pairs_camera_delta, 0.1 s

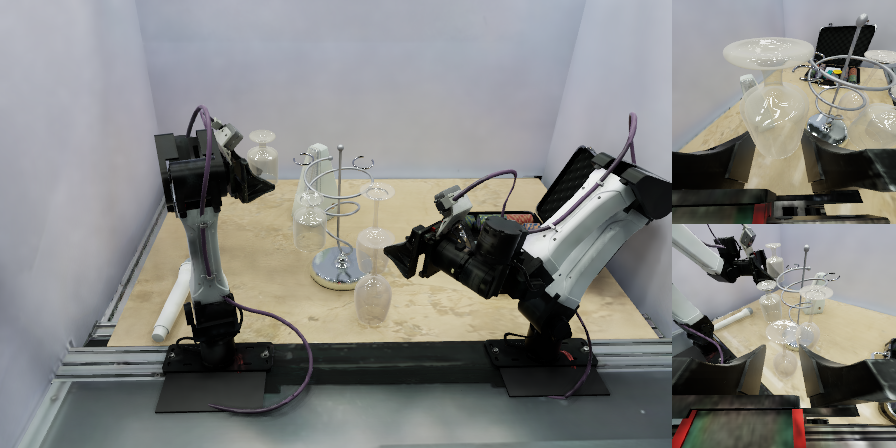R 118 36 976, -67 -45 59, 74 -33 59, 55. L -165 -105 1207, 86 -27 44, 51 53 -67, 67. Camera 761, 1 -85 -53

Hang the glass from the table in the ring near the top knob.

R: position x=+3 y=+22 z=+18 rotation rx=-0.5 ry=+3.7 rz=+1.9 | L: position x=+5 y=-7 z=+22 rotation rx=+3.0 ry=-1.0 rz=+1.8 grip=-11
